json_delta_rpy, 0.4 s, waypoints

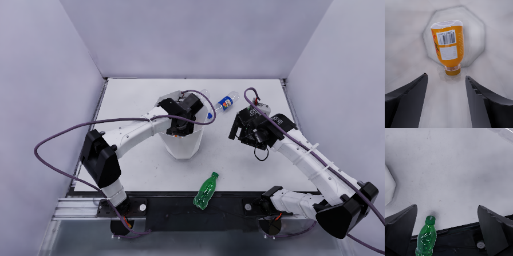R 230 -200 192, 50 -9 -86, -32 -94 -9, 87. L 283 63 154, 43 3 -90, -11 -99 -8, 57. Camera -111 9 854, 51 0 -86, 0 -100 0

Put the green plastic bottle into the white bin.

{"right": {"position": {"x": -29.7, "y": 24.6, "z": -28.0}, "rotation": {"roll": 5.5, "pitch": 9.6, "yaw": -1.5}, "grip": 0.83}, "left": {"position": {"x": 3.4, "y": 5.7, "z": 69.4}, "rotation": {"roll": -1.1, "pitch": -3.9, "yaw": -0.5}}}
